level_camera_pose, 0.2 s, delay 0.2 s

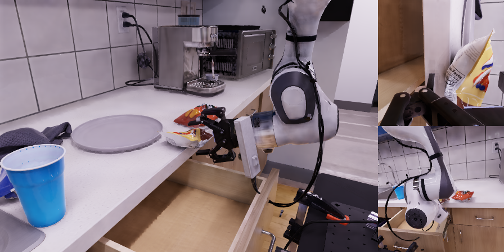R 12 294 662, -90 28 34, -26 -96 10, 81. Camera 317, 0 36 93, 100 0 0
R503573416410528534474404510081

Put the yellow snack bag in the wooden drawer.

R503573415410527534475404510082
